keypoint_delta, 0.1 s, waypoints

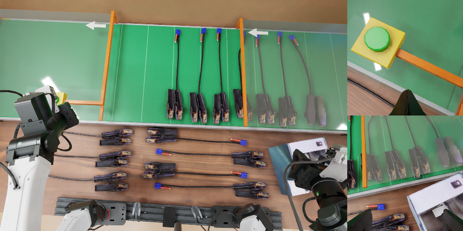R 369 591 39, 15 66 74, 97 5 -24, 67. L -336 687 187, -19 82 55, 91 -6 41, 0. Camera 858, 2 97 25, 100 -2 0

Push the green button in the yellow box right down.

R500489497512498503504490506 L455483567501529448504528442
